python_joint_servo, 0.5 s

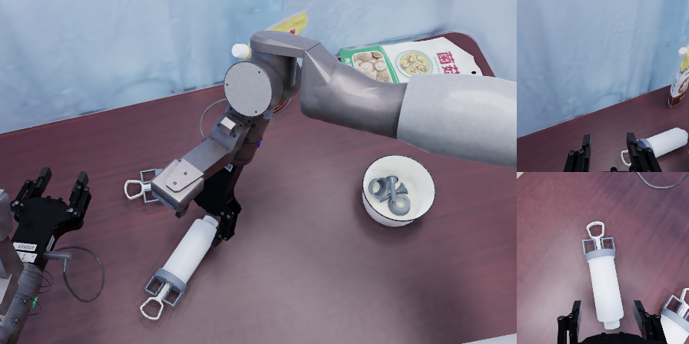R joints 78 10 -96 -63 29 6 69, 391 98 93, -31 45 -84, 82 58 1, 64. L joints 25 42 -9 -124 -39 21 -8, 463 261 193, 89 -37 -26, -39 -92 0, 44. Camera 105 85 846, 42 -11 -90, -26 -97 0
right.servo_j([1.360, 0.180, -1.676, -1.093, 0.513, 0.108, 1.198])
right.gripper.move(0.064)
left.servo_j([0.430, 0.732, -0.164, -2.157, -0.673, 0.374, -0.139])
left.gripper.move(0.044)

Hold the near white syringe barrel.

right.servo_j([1.401, 0.061, -1.767, -0.928, 0.548, -0.055, 1.272])
left.gripper.move(0.045)
